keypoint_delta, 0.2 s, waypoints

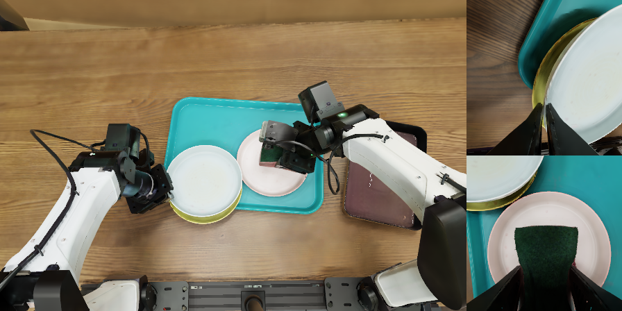R 103 706 241, -42 90 6, 21 3 98, 46. L -164 716 150, 31 95 2, 84 -28 47, 2. Camera 788, -2 95 33, 100 2 0

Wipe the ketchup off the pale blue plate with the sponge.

R500500500501500505499500495 L498507492497502494504499498
